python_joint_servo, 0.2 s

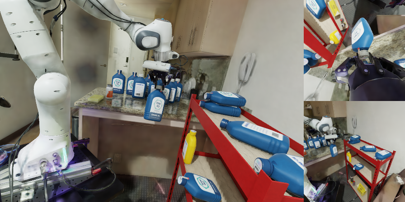R joints -22 -20 -1 -135 17 129 -51, 486 -149 187, 33 11 -94, -31 95 0, 40. Camera -196 -661 342, 75 61 -27, 66 -74 15
arm.servo_j([-0.380, -0.354, -0.010, -2.348, 0.302, 2.245, -0.891])
arm.gripper.move(0.040)

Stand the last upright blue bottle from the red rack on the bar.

arm.servo_j([-0.381, -0.369, -0.009, -2.340, 0.303, 2.238, -0.875])
arm.gripper.move(0.001)
